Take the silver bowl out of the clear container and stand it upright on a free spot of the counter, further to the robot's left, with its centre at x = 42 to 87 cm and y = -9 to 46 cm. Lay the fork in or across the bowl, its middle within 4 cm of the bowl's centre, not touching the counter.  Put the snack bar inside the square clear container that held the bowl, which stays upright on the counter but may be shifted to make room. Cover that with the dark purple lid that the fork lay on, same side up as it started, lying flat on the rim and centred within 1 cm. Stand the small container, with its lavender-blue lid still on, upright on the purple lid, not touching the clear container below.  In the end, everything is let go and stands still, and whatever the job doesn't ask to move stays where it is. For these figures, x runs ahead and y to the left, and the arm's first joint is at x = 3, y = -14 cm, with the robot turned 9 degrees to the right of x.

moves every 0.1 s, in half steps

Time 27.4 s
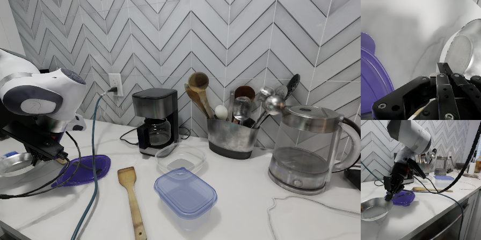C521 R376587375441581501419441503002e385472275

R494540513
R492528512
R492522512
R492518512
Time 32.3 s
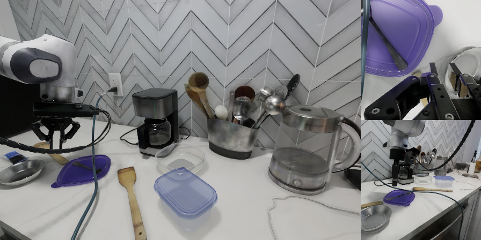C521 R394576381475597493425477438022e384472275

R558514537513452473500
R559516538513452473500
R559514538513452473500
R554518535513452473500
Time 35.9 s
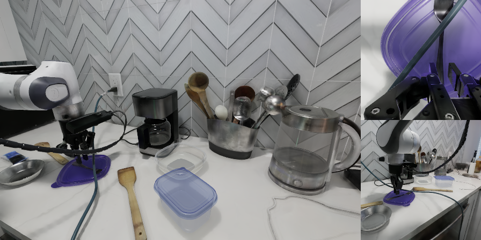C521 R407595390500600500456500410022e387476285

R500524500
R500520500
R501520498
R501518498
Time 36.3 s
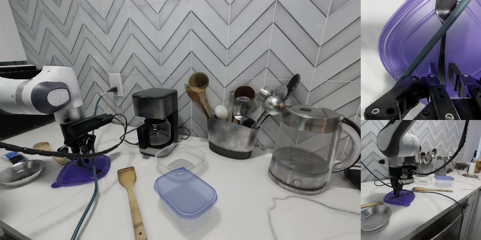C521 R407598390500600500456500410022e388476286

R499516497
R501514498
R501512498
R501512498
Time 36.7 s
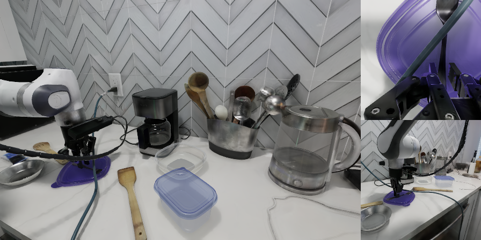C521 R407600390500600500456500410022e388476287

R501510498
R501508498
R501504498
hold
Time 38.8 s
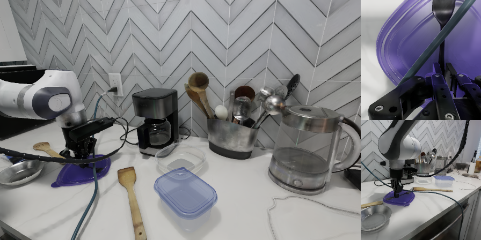C521 R407600391496600503454501411012e388476287

R484460497522506542490
R476454499524512538490
R466452501523516536490
R452456503519526525490
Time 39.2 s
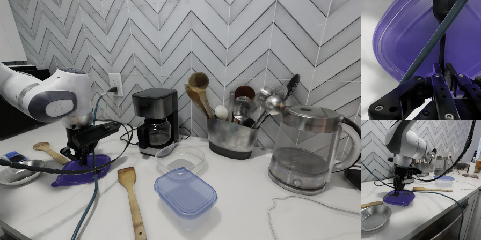C521 R405597391479597513446499416012e389475283

R442462505518532518490
R437464507515536514490
R434464503514540513490
R436458500505540504490
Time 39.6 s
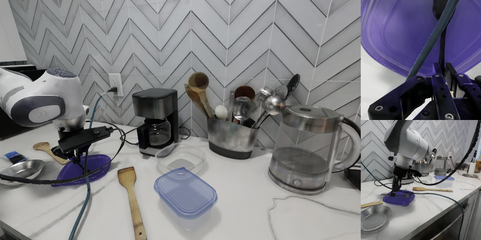C521 R399595392476594522432500427012e386474279

R436452495496540498490
R437444492487538491490
R441438489478536485490
R445434484472534480490
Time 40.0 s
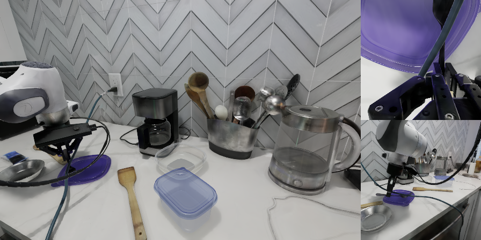C521 R391591391486597519419500441012e383472276

R447432481468534480490
R450430484468534480490
R452430488467534482490
R465444494475524488490
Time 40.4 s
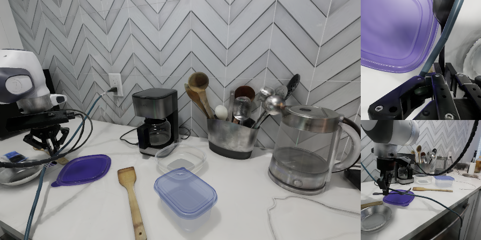C521 R384585387498600505411501455012e380472274

R478458500486514493490
R488474505492508498490
R493482505494504499490
R493484505493502501490
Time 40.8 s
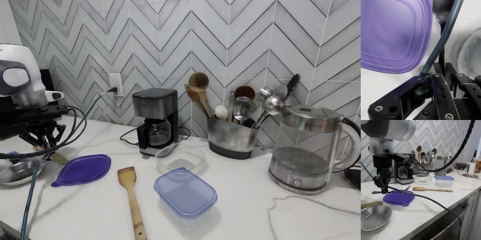C521 R383583387501600502409502459012e380472274

R492482507
R492484507
R492488507
R493494505
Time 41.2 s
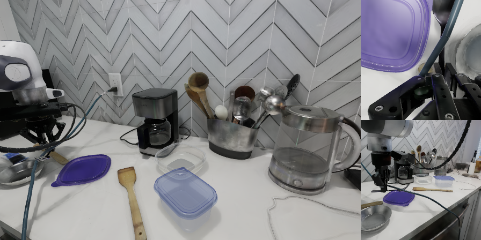C521 R383581387501600500408500460012e380472275

R496498503
hold
hold
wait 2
R505502503508486506490
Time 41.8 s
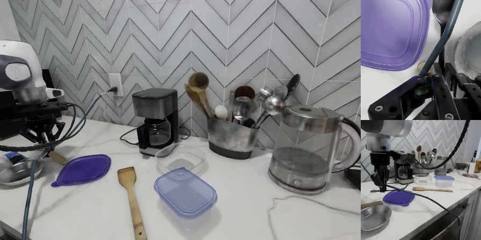C521 R382580388500600499409500459012e380472276

R510504507516474512490
R514504511523462520490
R516508508526458524490
R518506504528456525490
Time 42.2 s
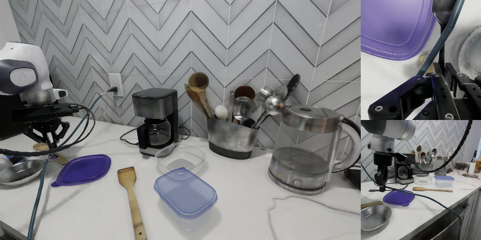C521 R383581391491599506417496445012e381472276

R519504503531456524490
R520502501532456522490
R522502500532456522490
R522502500532456522490
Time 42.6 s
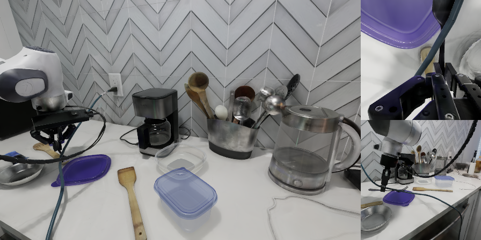C521 R385582393476596514432493427012e383472275

R524502501532456522490
R523504502532456522490
R522508504532456522490
R521510503525456526490
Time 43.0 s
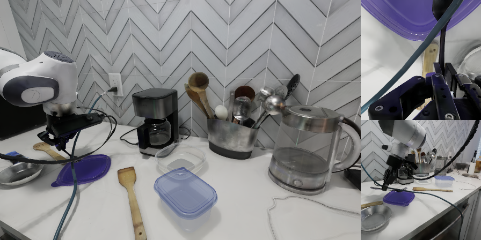C521 R388582393462590520450497414012e385473276

R520510505521456530490
R516506508515470525490
R517506515514470527490
R516506517515468529490
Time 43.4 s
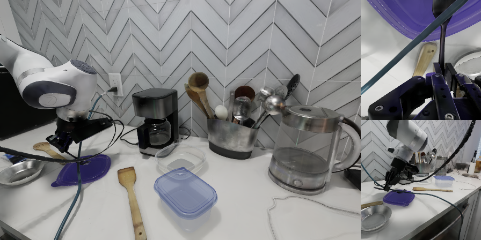C521 R389584393448584516466497406012e388474281

R512502517515474525490
R515504519515472528490
R516504517515470529490
R513502515514474527490
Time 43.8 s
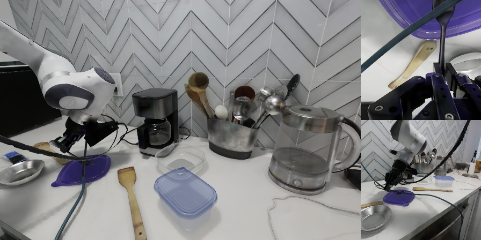C521 R391584393437577510480497402012e393477287

R514502516511484519490
R510502516510492512490
R503498512509498509490
R501494507508498506490
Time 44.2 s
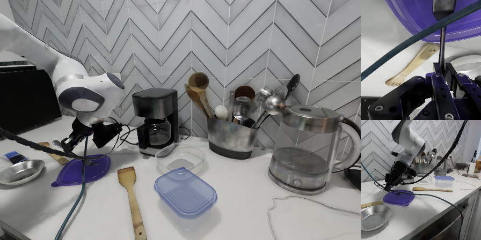C521 R392585395433574508485497401012e396480291

R500492504508500506490
R503494504506500505490
R504498502
hold
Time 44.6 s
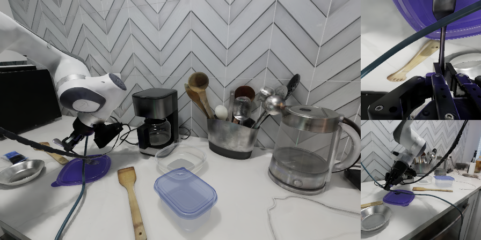C521 R392584396431572510485500401012e396480291

hold
R496502498
R496502498
hold
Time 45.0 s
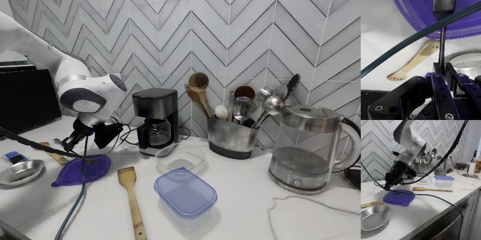C521 R392584396431571511485500401012e396480291

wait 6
R503486499499500497490
R504470502
R507456504498500495490
R509442504499500493490
R514438503497500492490
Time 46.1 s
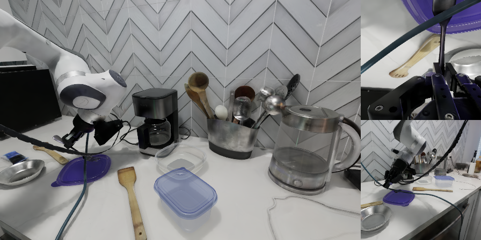C521 R392581397431572512485502401012e396479290

R520442501495500491490
R524452501495500493490
R528460502495500493490
R531466504496500494490
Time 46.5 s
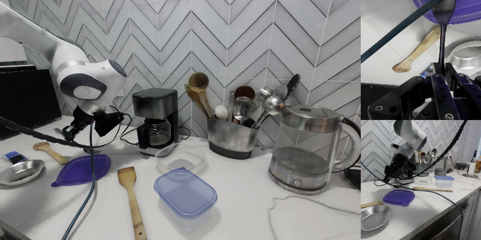C521 R394574398432572512485502401012e396478289

R533470505495500496490
R528486502495498496490
R523502502495498497490
R517518502495498497490
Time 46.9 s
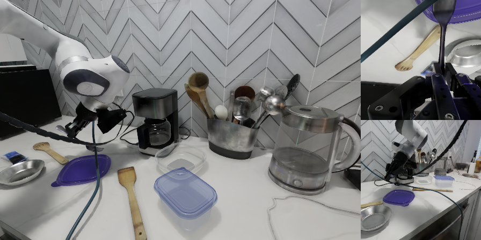C521 R397572399432572512484502401012e396479289

R514528503
R514534503
R516536503496498498490
R516534503
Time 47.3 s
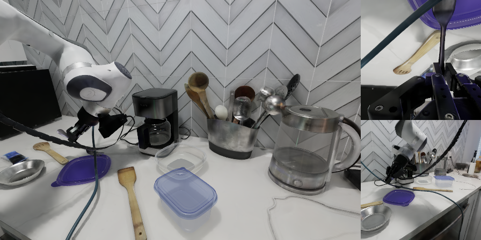C521 R397577398431572511484499401012e397480291

R517532506
R516528508502498496490
R515524510
R515524510
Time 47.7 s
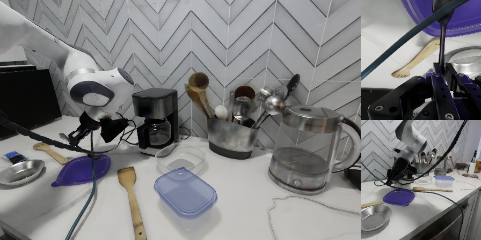C521 R397580398430571510485499401012e399481292

R513524511504500497490
R513520511
R511514510
R510508512
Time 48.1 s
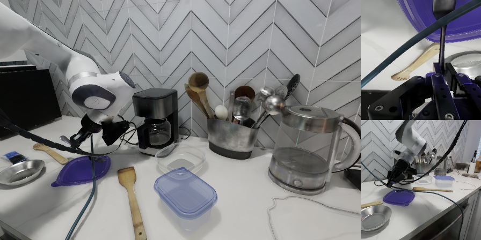C521 R398583397430571509485499401012e399482293

R508504511
R508502511
R508502511
R506502510
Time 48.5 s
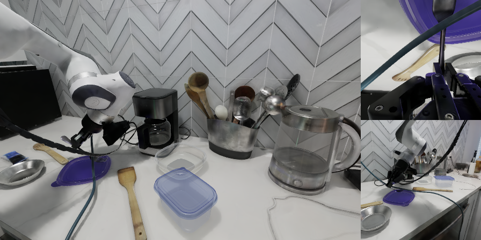C521 R399583398431572510485500401012e399482293

R505502507
R502502505
R500502504
R498500504
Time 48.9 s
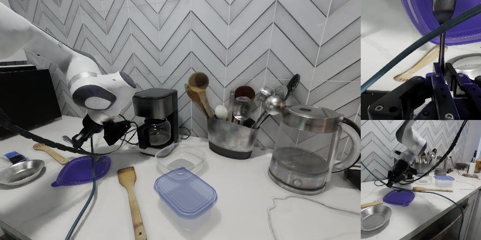C521 R399583398431572511485500401012e399482293

hold
hold
hold
hold
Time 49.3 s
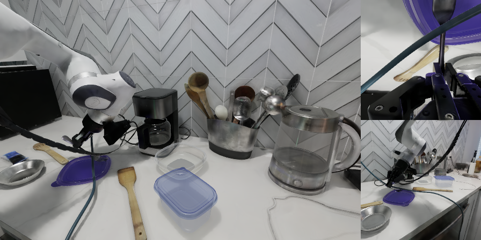C521 R399583399431572511485501401012e399482294

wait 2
R490502497
R478504494
R469506490
R462508486
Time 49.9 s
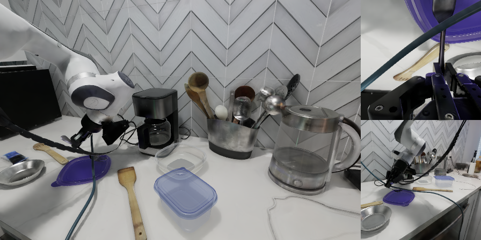C521 R397583399431572511485501401012e399482294

R456508481
R453506477
R444500473499506497490
R437496469498508495490
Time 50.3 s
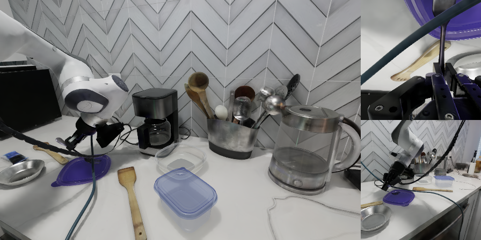C521 R391585399431571511485500401012e397481294

R432492467499510493490
R429490463497512492490
R433488463496516489490
R439488461495520488490
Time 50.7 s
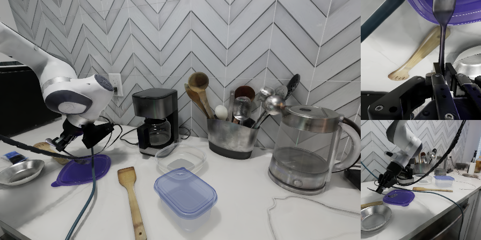C521 R381585398433573513481501402012e392478290

R451488463490528480490
R459486465485536475490
R466486465484540470490
R471486464481542466490
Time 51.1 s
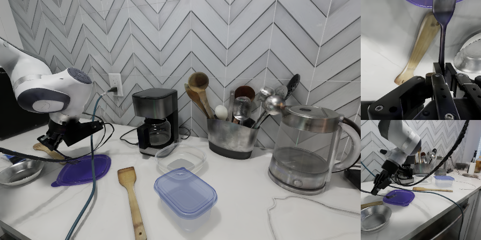C521 R375584398443580519465498406012e387475283

R477486460480542464490
R479488461481542462490
R483490463483544463490
R483492463483544463490
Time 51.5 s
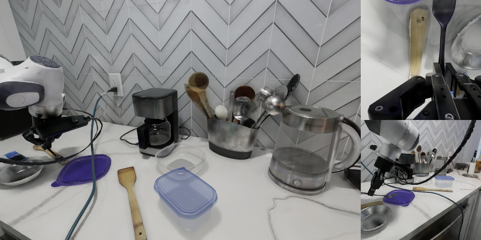C521 R371583397461589521446496416012e382473277

R485494462482544464490
R485494462482544464490
R481496457483548472490
R478500454483550476490
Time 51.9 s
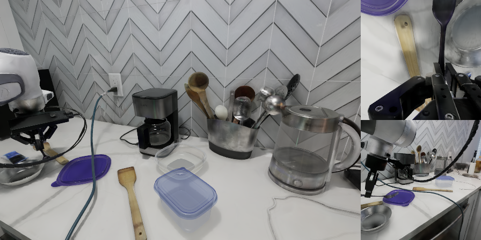C521 R366582394478596518429497430012e379472273

R474504447484552479490
R476508444485552481490
R476508439485552481490
R477508438483552480490
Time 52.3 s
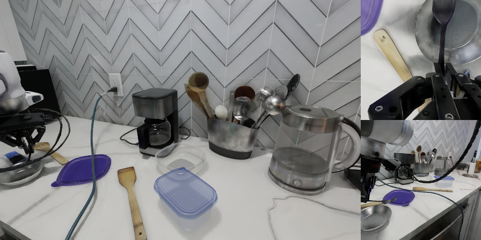C521 R360583389487598515413496450012e376471271

R486518442485542481490
R493526450487532485490
R503530457491524487490
R510524465492516489490
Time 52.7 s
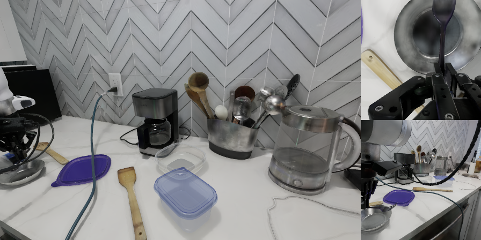C521 R357587384493599511406497465012e375471270

R512524475495510491490
R513522482497506492490
R514524485498504490490
R512524488498502490490
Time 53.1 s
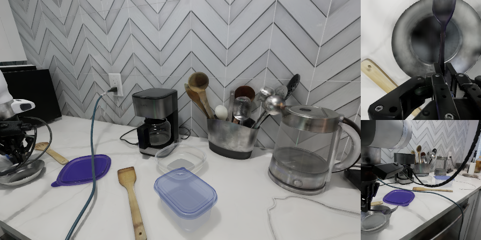C521 R357589383494599509405497468012e375471271

R512526490500502491490
R511526492501502494490
R511524492501502494490
R511518492502500492490
